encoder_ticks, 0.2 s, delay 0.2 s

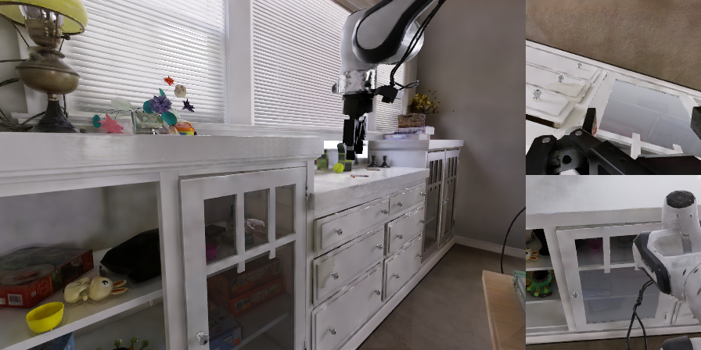R joints -8 -19 -11 -143 -13 129 -14, 420 -172 -61, 4 -14 -99, -6 99 -14, 87. Camera 210 538 -28, 59 -80 -11, -81 -59 -1
1955,1835,1923,421,1898,3519,1893,87

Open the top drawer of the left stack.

1950,2001,1880,464,1919,3676,1855,82
